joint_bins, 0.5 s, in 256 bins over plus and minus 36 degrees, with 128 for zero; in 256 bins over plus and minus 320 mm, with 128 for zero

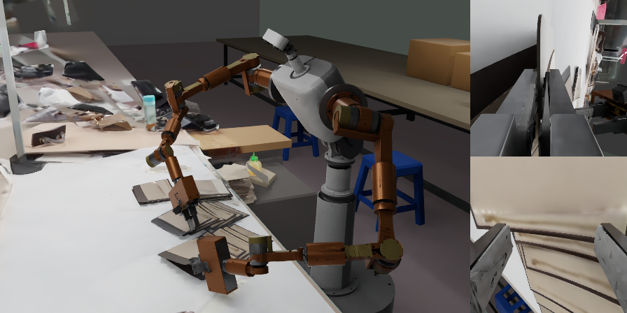R joints 19 89 0 -46 115 46 34, 689 177 91, -13 66 -74, 14 -73 -67, 41. L joints 42 47 -73 -83 -114 42 -13, 742 362 70, 39 -86 -33, 13 -31 94, 2. Base. Head -8 57. Camera 1062 1572 862, -33 -88 -34, -94 35 0

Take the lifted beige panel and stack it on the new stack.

136 118 126 114 129 130 136 127 131 131 117 127 119 133 135 0 128 128 128 128 128
